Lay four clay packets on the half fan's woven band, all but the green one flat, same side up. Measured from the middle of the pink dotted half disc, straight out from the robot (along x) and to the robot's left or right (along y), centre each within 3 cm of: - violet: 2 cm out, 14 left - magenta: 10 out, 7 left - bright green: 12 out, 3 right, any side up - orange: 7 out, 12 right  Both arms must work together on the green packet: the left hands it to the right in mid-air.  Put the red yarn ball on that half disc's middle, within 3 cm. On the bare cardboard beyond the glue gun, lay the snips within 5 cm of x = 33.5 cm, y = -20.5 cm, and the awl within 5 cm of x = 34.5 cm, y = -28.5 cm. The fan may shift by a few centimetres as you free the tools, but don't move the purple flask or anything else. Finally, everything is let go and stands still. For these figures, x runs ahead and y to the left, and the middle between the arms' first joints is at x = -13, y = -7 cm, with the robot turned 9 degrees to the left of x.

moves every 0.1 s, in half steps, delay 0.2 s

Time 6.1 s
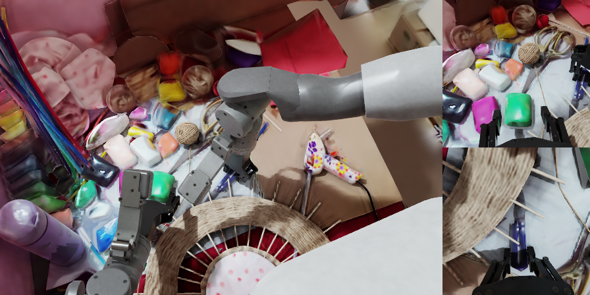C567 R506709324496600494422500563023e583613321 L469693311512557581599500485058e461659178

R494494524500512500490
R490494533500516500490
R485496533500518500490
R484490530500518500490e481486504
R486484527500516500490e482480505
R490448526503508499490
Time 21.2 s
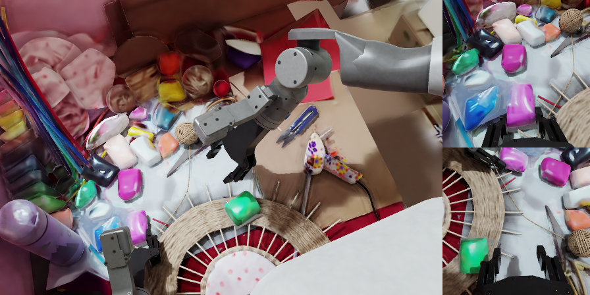C567 R497691321451581468447501585052e601606320 L459705292488557581598494519039e473648160

R454504534509502489500e438506507 L502500501500500500480
R451504531507500490500 L500484500
R455504533508500488500 L500470500
R457504533509502489500 L499450502
R463504529507500490500 L498446499
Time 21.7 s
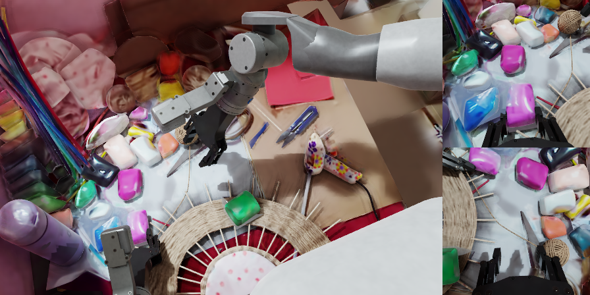C567 R485692329459588474448501585052e584606323 L459703292488557581598494518038e473648160

R473504521505500493500 L497454501
R475504522505502493500 L498478499
R478506519505500493500 L498494499
R477504516505500493500
R483504514504500495500
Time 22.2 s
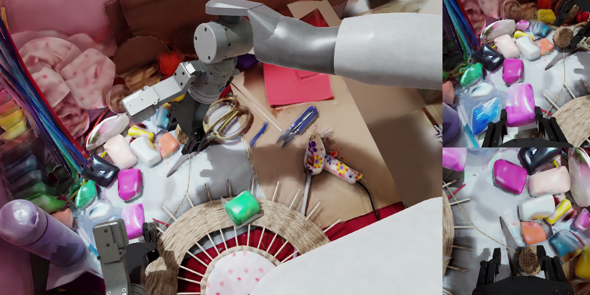C567 R477692336466592479449501586052e570605322 L459694292488557581598494519038e473647159

R490502509
R492502508502500496500
R490504509
R487502510503500497500
R490504509
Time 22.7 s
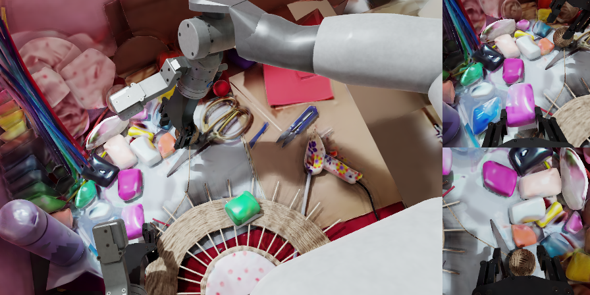C567 R474692339469593481449501586052e564605321 L459694292488557581598494519038e473647159

R490504507503500497500
R496504505
hold
hold
hold
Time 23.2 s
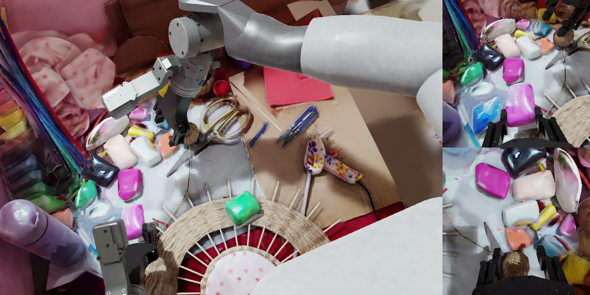C567 R472693340470594482449500586052e560606320 L459694292488557581598494519038e472645158

R496526498 L511500481503512499490
R493550497 L522500461506524501490
R493560495 L521504448505528502490
R495556496 L522506446504530500490
R497544497 L522508446504528500490
R497534497 L520510445504528502490
